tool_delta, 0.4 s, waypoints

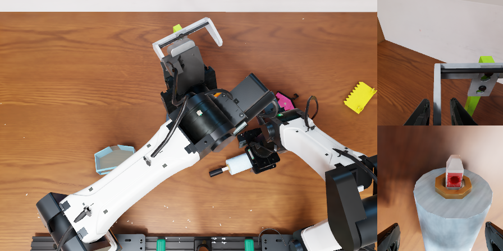R 165 875 212, -24 97 -8, 36 1 -93, 70. L -37 532 312, -49 27 83, 86 0 51, 17. Camera 909, 0 94 33, 100 0 0

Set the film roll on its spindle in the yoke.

R496508507498500501499 L500500500500500500499
